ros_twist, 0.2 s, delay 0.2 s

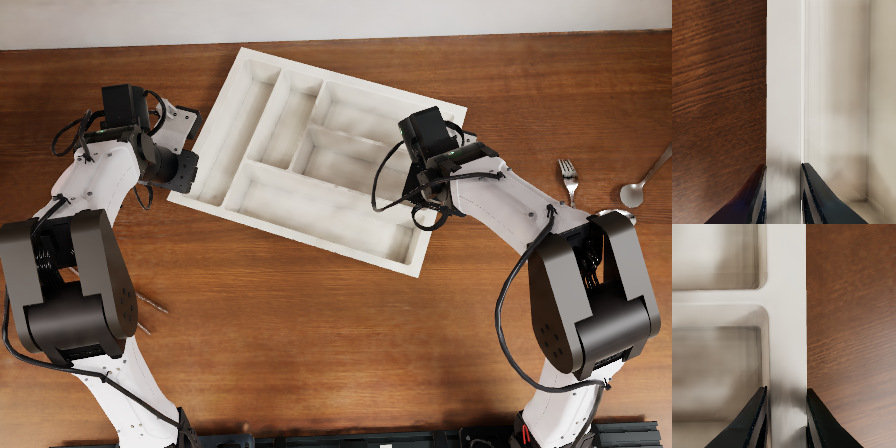R 404 -150 50, 34 -14 -93, -36 -93 1, 21. L 458 271 51, 35 -18 -92, -34 -94 5, 20. Camera 18 28 898, 37 -1 -93, -3 -100 0

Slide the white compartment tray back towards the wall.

right_twist: {linear: {x: 0.137, y: -0.025, z: 0.000}, angular: {x: 0.00, y: 0.01, z: 0.31}}
right_gripper: {position: 0.011}
left_twist: {linear: {x: 0.002, y: -0.033, z: 0.000}, angular: {x: 0.00, y: -0.01, z: 0.34}}
left_gripper: {position: 0.013}
